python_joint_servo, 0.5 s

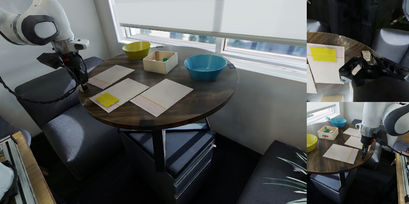R joints 18 -4 -1 -148 -1 145 10, 419 135 23, -1 0 -100, -13 99 0, 29. Camera 232 -584 382, 51 62 -60, 71 -69 -11
arm.servo_j([0.322, -0.067, -0.015, -2.583, -0.014, 2.530, 0.180])
arm.gripper.move(0.029)

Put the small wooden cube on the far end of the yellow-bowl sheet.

arm.servo_j([0.306, -0.018, -0.019, -2.385, -0.015, 2.386, 0.156])
arm.gripper.move(0.000)
